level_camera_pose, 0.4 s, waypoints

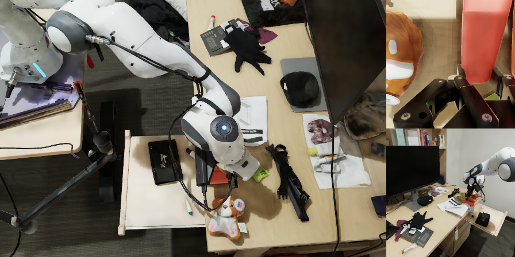R 124 1048 365, 15 99 0, -6 1 100, 35. Camera 1071, 0 89 46, 100 1 0
R531762341515599500494501600035

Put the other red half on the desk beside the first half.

R532763341517599501493500600052
